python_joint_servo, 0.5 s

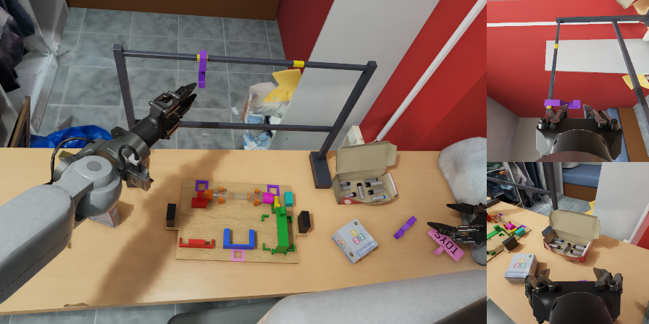R joints 29 -46 -80 124 55 -18 -39, 291 -408 143, 64 37 -67, 47 -88 -4, 89. L joints 149 10 -95 -113 14 -5 -21, 550 173 317, 73 -68 0, 0 0 -100, 33. Camera 15 232 873, 53 -20 -83, -16 -98 14
right.servo_j([0.499, -0.810, -1.394, 2.157, 0.957, -0.320, -0.675])
right.gripper.move(0.089)
left.servo_j([2.594, 0.180, -1.664, -1.978, 0.248, -0.080, -0.374])
left.gripper.move(0.033)

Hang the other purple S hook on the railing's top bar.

right.servo_j([0.445, -0.641, -1.700, 2.095, 0.832, -0.090, -0.439])
left.gripper.move(0.034)
